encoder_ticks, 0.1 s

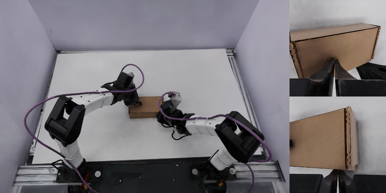R joints 43 88 33 11 15 47, 278 -72 33, 69 29 -66, -2 -91 -41, 0. L joints -33 104 66 -16 10 -43, 338 29 67, 40 -46 -80, 1 -86 50, 0. Camera -176 -4 969, 52 0 -85, -2 -100 -1
2535,3047,2428,2169,2221,2585,0,1677,3231,2801,1864,2159,1559,0

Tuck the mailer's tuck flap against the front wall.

2530,3058,2441,2178,2215,2571,0,1677,3231,2801,1864,2159,1559,0
